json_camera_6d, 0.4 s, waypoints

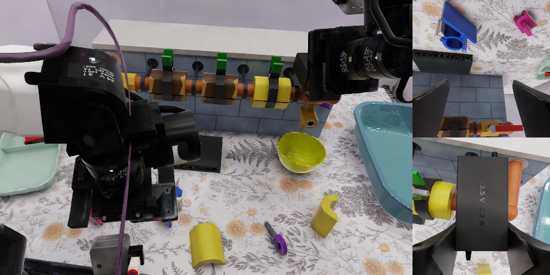R 216 -99 516, -8 -19 98, 99 -8 7, 59. L -122 74 461, -9 52 85, -99 5 -14, 86. Camera 519, 4 -72 -69
{"right": {"position": [0.216, -0.099, 0.516], "rotation": [-0.065, -0.978, -0.196, 0.994, -0.080, 0.070], "gripper": 0.059}, "left": {"position": [-0.122, 0.074, 0.461], "rotation": [0.116, 0.851, -0.513, -0.989, 0.052, -0.138], "gripper": 0.086}}

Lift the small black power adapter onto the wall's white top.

{"right": {"position": [0.214, -0.158, 0.472], "rotation": [-0.044, -0.932, -0.359, 0.988, -0.093, 0.121], "gripper": 0.018}, "left": {"position": [-0.122, 0.074, 0.461], "rotation": [0.116, 0.850, -0.514, -0.989, 0.053, -0.137], "gripper": 0.087}}
